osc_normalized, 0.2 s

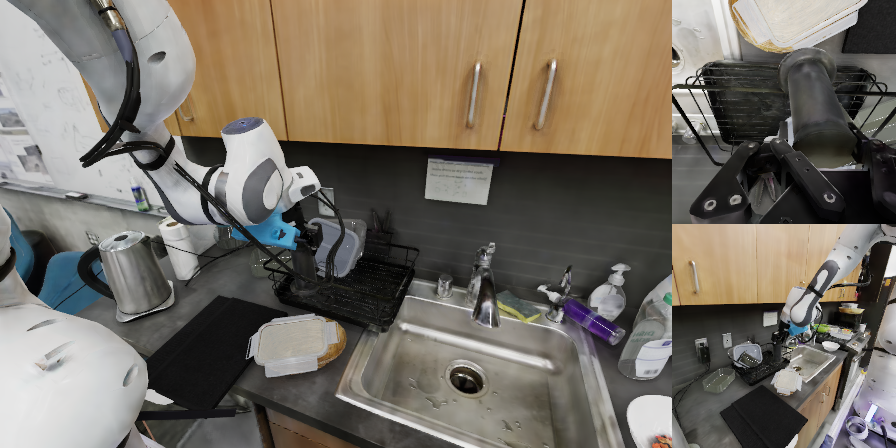R 513 9 402, 38 -1 -92, 3 100 0, 59. Camera -61 -336 808, 81 36 -46, 38 -93 -6

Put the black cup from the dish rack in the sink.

[-0.062, -0.174, -0.027, 0.005, 0.002, -0.072, 0.57]
